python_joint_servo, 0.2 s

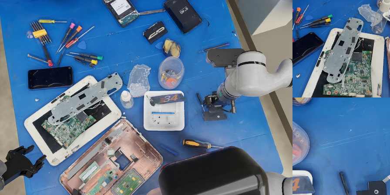R joints 46 79 -135 -107 -112 -85 261, 253 -192 55, -1 1 -100, -23 -97 0, 44. L joints 18 -54 94 93 62 61 -104, 247 357 129, 34 -47 -81, -80 -60 0, 40. Camera 129 70 959, 22 -6 -97, -28 -96 0
right.servo_j([0.805, 1.373, -2.349, -1.867, -1.958, -1.488, 4.556])
right.gripper.move(0.044)
left.servo_j([0.313, -0.939, 1.637, 1.622, 1.087, 1.069, -1.820])
left.gripper.move(0.040)

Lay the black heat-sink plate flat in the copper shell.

right.servo_j([0.963, 1.511, -2.385, -1.879, -1.967, -1.554, 4.619])
right.gripper.move(0.031)
